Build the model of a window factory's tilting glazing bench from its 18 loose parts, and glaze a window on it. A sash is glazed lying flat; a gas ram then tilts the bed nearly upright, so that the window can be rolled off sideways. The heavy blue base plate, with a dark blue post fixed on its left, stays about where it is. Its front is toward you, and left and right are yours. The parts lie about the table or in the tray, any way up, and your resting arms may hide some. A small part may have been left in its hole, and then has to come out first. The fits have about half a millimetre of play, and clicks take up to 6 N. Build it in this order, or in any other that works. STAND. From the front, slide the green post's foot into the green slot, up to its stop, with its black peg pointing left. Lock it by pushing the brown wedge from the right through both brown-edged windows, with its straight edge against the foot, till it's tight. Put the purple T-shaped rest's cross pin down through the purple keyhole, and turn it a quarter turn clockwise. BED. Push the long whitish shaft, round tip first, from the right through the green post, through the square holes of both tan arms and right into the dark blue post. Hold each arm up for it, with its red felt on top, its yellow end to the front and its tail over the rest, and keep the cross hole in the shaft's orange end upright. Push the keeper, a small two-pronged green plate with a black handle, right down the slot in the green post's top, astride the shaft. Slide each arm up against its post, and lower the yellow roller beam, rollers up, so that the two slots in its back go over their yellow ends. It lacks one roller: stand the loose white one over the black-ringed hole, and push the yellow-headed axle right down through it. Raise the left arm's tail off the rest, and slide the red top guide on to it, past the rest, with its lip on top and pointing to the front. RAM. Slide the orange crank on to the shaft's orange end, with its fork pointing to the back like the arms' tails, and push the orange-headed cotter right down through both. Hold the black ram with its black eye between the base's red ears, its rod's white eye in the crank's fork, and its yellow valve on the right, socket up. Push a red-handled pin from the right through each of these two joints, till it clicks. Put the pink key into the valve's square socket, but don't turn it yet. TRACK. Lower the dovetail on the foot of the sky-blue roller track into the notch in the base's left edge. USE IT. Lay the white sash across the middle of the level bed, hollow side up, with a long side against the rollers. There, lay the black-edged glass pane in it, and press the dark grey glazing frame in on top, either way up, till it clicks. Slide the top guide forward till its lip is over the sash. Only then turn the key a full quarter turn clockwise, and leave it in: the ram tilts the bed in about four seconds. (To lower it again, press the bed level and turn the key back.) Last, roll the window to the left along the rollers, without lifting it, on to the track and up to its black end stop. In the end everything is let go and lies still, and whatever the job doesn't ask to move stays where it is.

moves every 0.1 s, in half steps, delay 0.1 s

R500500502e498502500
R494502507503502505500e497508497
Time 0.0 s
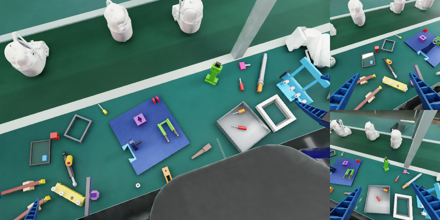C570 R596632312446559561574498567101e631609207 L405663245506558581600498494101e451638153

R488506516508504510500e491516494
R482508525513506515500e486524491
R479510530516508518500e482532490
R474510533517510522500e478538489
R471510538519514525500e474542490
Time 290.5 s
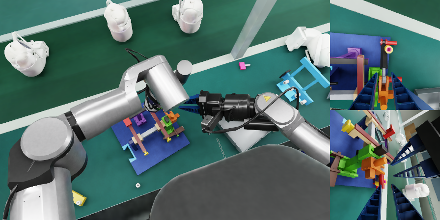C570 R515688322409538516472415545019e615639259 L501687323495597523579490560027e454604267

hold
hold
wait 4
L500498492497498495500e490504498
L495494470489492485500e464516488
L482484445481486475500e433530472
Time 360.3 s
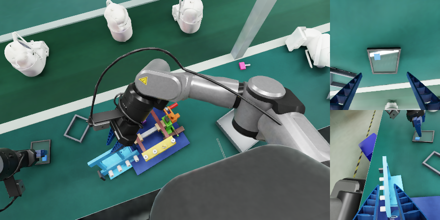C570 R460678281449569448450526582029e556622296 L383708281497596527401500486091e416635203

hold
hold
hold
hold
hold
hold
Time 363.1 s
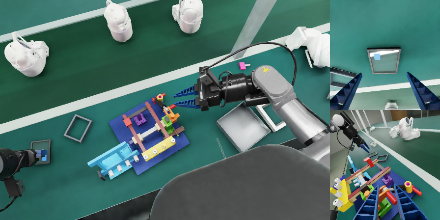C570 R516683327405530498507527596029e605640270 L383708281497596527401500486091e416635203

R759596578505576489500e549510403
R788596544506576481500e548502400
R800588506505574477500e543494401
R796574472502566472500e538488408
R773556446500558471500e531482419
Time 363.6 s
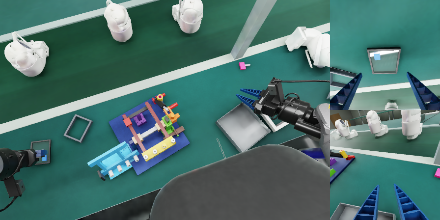C570 R583704340428540557566514574029e617641247 L383708281497596527401500486091e416635203

R734536437500548473500e524482432
R676522438499536477500e518484449
R606510459499522485500e510490467
R541504481499508496500e503496486
R509500496
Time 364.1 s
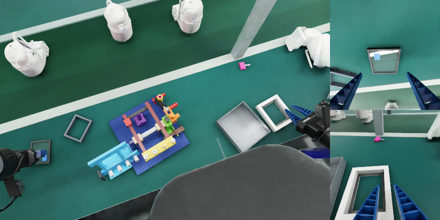C570 R627711328458550575587499549029e622638234 L383708281497596527401500486091e416635203

hold
hold
hold
R494504509
R490512518
R484516523
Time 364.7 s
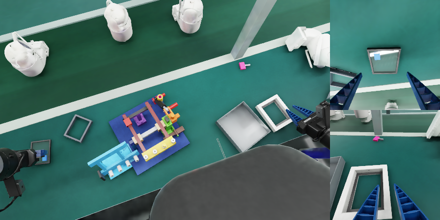C570 R627712329458550575587499549029e621638234 L383708281497596527401500486091e416635203

R485516521
R491510512
R491510512
R491512514
R491510512
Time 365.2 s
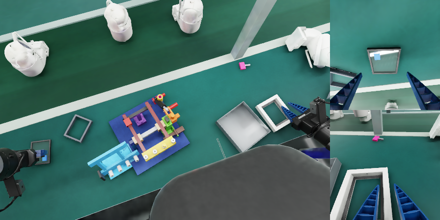C570 R625714333458550575587499549029e620640239 L383708281497596527401500486091e416635203

R493510511
R493510511
R491508512
R491508510
R494508509
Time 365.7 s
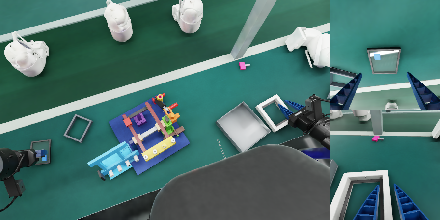C570 R623716336458550576587499549029e618641243 L383708281497596527401500486091e416635203

R497506503
hold
R498502500500500500471
R498502500500500500471
R498502500500500500483
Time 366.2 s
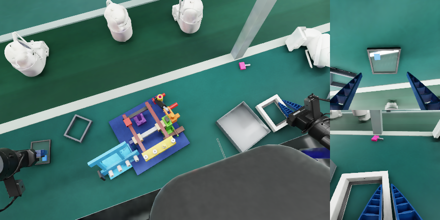C570 R623717337458550576587499549015e618641244 L383708281497596527401500486091e416635203

R498500500500500500487
R498500500500500500487
R500502498500500500487
R502490499
R500476498
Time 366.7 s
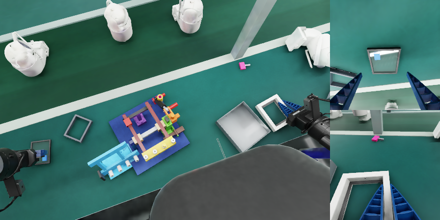C570 R622717337458550576587499549013e618641243 L383708281497596527401500486091e416635203

R500470498
R502470499
R502482499
R502492499
hold
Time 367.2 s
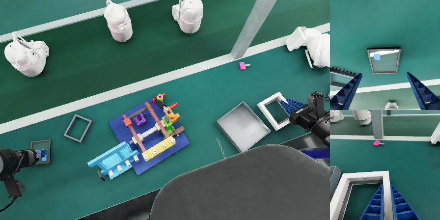C570 R622711337458550576587499549013e620639239 L383708281497596527401500486091e416635203

hold
hold
R480484516501494502490e502498509
R422444554508480510490e503496530
R341386595518460519490e503490558
R268330607524440522490e503482583
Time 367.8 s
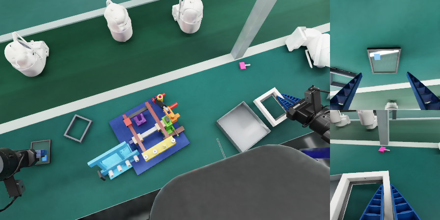C570 R612704343449546573582502557013e621638242 L383708281497596527401500486091e416635203

R342384562515458514490e501486558
R320366534515448514490e499480566
R255328493513426515490e501464586
R314354496516444510490e499472566
R333374449510444502490e498464561
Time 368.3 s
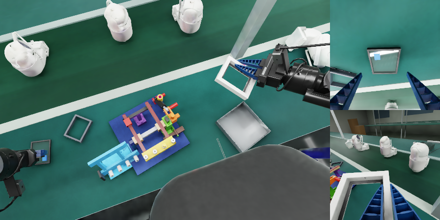C570 R561667354413527542544502590013e621632260 L383708281497596527401500486091e416635203

R308364390502426499490e497448575
R300342345508412494490e494432587
R361394330506422483490e495432573
R413432342503436480490e496436554
R455460375502454482490e497450538
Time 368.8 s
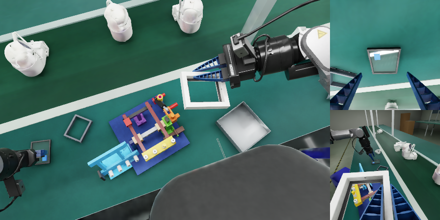C570 R521638322407533485484500599013e621620276 L383708281497596527401500486091e416635203

R481482424501472486490e499468520
R493492468501488494490e498486510
R497496493
hold
hold
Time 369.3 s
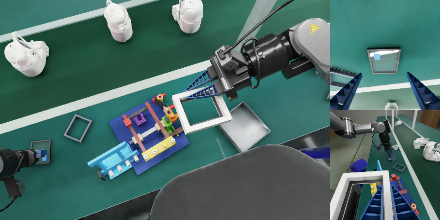C570 R517635309414540470468501595013e619614281 L383708281497596527401500486091e416635203

hold
R494506507e493506503
R476530517500500502490e475526511
R449566525499500504490e448550521
R419596520500496502490e421564529
R394616504502488499490e396568533
R377624480503480495490e377562533
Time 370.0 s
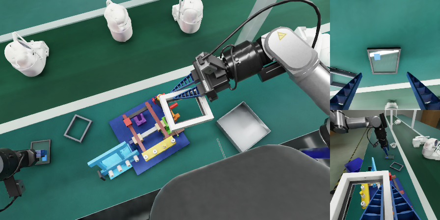C570 R506650314414540469466500594013e608623285 L383708281497596527401500486091e416635203

R375622453504476491490e373548526
R387606439509474488490e383534518
R411582440509476490490e403520510
R444548458506484493490e437510506
R477520482503492497490e473502502
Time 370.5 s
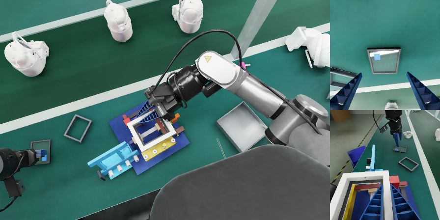C570 R480677303425549456449498586013e582633290 L383708281497596527401500486091e416635203

R492502498
hold
hold
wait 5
R502504500
R502510500
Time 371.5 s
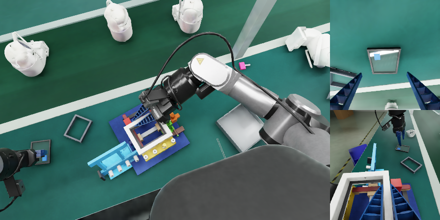C570 R478678302426550455447497585013e579634290 L383708281497596527401500486091e416635203

R502512499
R503512497
R502512499
R502512500
R500508500
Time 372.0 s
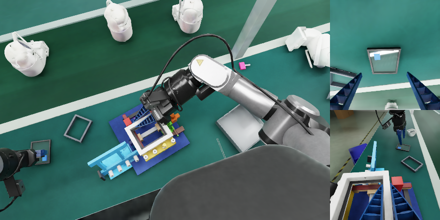C570 R479681301426550455447497585013e579634290 L383708281497596527401500486091e416635203

R500508498
R500508498
R502510500e503494505
R501510502e503494505
R503510503
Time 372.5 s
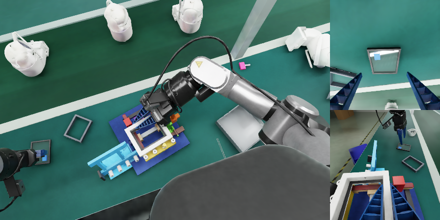C570 R479682301426550455447498585013e579634289 L383708281497596527401500486091e416635203

R501506502
R501506502
R500508500
R500508498
R500510498
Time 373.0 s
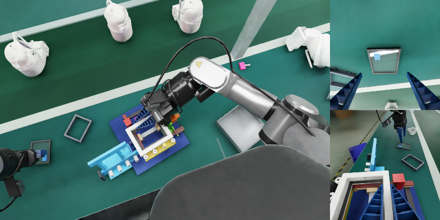C570 R479684301426550455447497585013e578634290 L383708281497596527401500486091e416635203

R502510500
R502510500
R502506500
R500504500
hold
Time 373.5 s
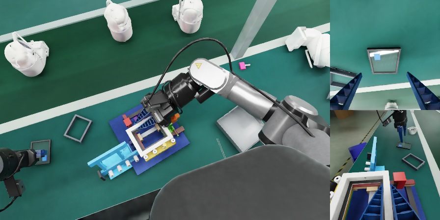C570 R479685301426550455447497585013e578635289 L383708281497596527401500486091e416635203

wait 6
R500500500500500500514
R500498500500500500507
R500498500500500500505
hold
R509492506
R518486510
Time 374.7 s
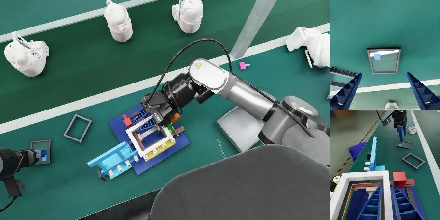C570 R479685301426550455447497585020e579634289 L383708281497596527401500486091e416635203

R520484513
R520484513
R522482513
R520482513
R514486509500500500517
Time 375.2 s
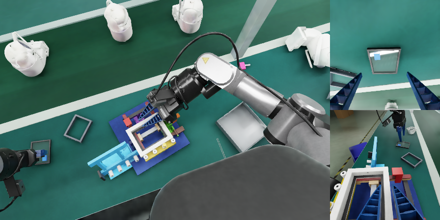C570 R484682304426550455447497585020e582633290 L383708281497596527401500486091e416635203

R511490507500500500517
R505492503500500502511
R501494502e504490507
Re503490507
hold
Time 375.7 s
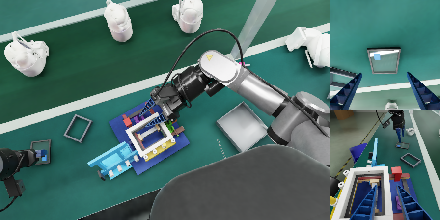C570 R485681305426550455447497585037e583632291 L383708281497596527401500486091e416635203

hold
hold
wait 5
R504486501507496497500e503492505
R510458509521488490500e509478514
R513432522534484487500e512466521
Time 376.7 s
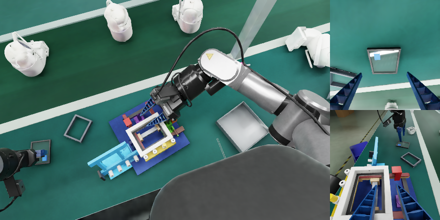C570 R487679305428553455445496583037e584630292 L383708281497596527401500486091e416635203

R511436525533490491500e510470519
R505468515517496498500e506486508
R501492502
hold
hold
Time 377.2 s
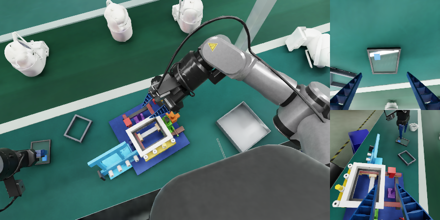C570 R489670309434564461439485578037e586626294 L383708281497596527401500486091e416635203

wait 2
R499502504500504500500e500502500
R500508518499512498500e501508494
R503520540497524495500e505514489
R505528557497534495500e506522483
R514536573496546493500e510530476
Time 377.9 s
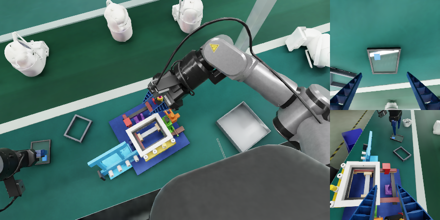C570 R489672314431565468449488585037e586628293 L383708281497596527401500486091e416635203

R525542588494556492500e513534470
R541546600491564494500e516538465
R561552609491570496500e518540459
R583556614488576497500e519542453
R607562613488582497500e520540449
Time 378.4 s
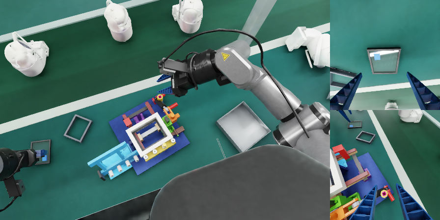C570 R499683340428569504502496600037e590636285 L383708281497596527401500486091e416635203

R631564608490584498500e523538446
R652564597490584498500e524536442
R670564580492584500500e522534441
R685562563496580501500e522530439
R691558542496574499500e520526439
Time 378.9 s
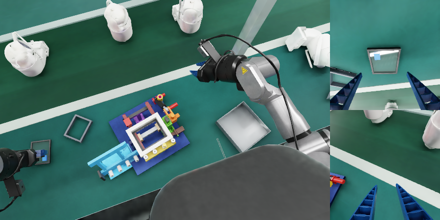C570 R536698366449572548570502571037e595645272 L383708281497596527401500486091e416635203

R689550525499568498500e517522444
R676542510501562496500e516518448
R657536495501552496500e515514454
R628524488502540499500e511510461
R597516488502530499500e509506471
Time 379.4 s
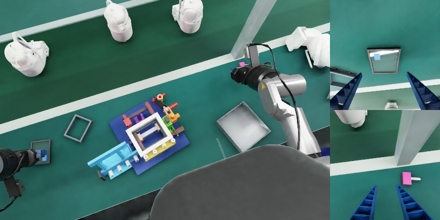C570 R580708371483572567597501524037e599649260 L383708281497596527401500486091e416635203

R558512491500518498500e504504482
R522506495500506498500e502502492
R504502499
hold
hold
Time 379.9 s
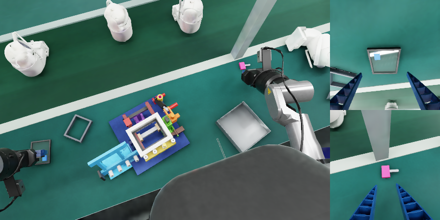C570 R590710369491572569599500514037e600650256 L383708281497596527401500486091e416635203

hold
L499510504
L501522506
L502530509498500500500
L502530509
L501516506
L501516504
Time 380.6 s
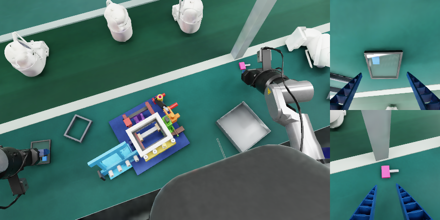C570 R590710369491572569599499514037e600650256 L383713282497597526401500486091e417636206

L501518506
L503516505
L501514504
L499516504
L501516504
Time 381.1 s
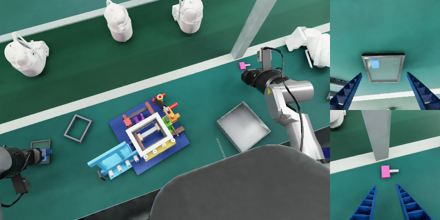C570 R590710369491572569599499514037e600650256 L383716283497597526401500486091e418637208

L501514504
L501512504
L501508502
L501504502
L501502502498500500460
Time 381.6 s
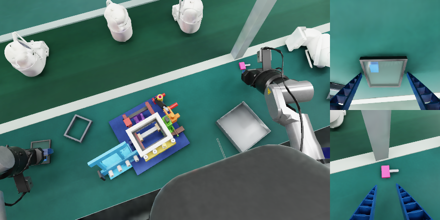C570 R590710369491572569599499514037e600650256 L383719284497597526401501486091e419637209

L501500502498500500460
L502500500500500500460
L500502498500500500460
L500500500500500500460
L500500502500500500460
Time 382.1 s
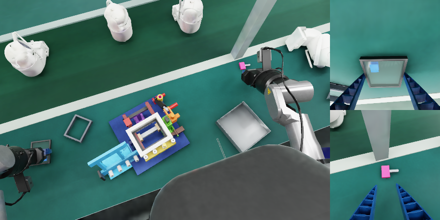C570 R590710369491572569599499514037e600650256 L383719284497597525401501486075e419637210

L500488500
L500476500
L498480501
L498480501
L500474500
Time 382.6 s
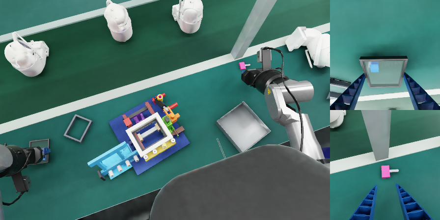C570 R590710369491572569599499514037e600650256 L383716284497597525401500486075e418636209

L498478500
L498492500
hold
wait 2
L519484523502506499490e498498508
L574446581510518494490e497490530
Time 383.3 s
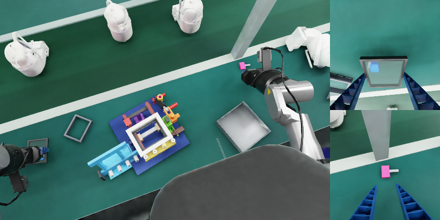C570 R590710369491572569599499514037e600650256 L383713285497597525401501487075e417635209

L650396643517536490490e497480559
L718352665519556488490e499468584
L647400600512538494490e500478555
L668394572509544498490e503470560
L724372544504560501490e505454577
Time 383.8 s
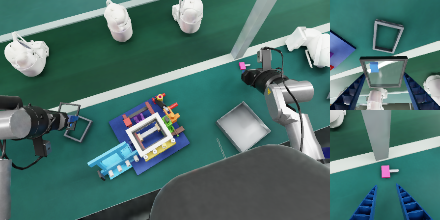C570 R590710369491572569599499514037e600650256 L420689312514593533402508518075e417630222

L672394538508548500490e505466559
L641420494503544507490e507464551
L655422458497550512490e507454557
L654420454501552515490e511450558
L581460459497532514490e508466537
